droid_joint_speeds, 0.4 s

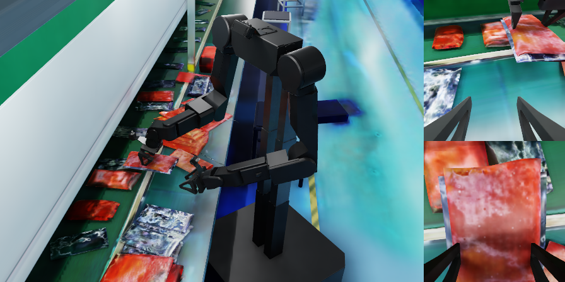R joints -6 9 12 -84 -14 -58 68, 477 -292 89, 21 -22 -95, -74 -68 0, 78. L joints -5 -5 -33 79 -5 -18 -5, 419 -69 92, 56 -72 -41, -79 -61 -2, 55. Torso joints 0. Base. Camera 1058 1139 1225, -44 -70 -56, -84 54 0

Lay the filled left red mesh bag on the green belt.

[0.00, 0.20, -0.15, 0.02, -0.23, 0.27, -0.03, 0.64, 0.14, -0.09, 0.09, -0.01, 0.11, -0.11, -0.13, 0.32, 0.000, 0.000, 0.000, 0.000]
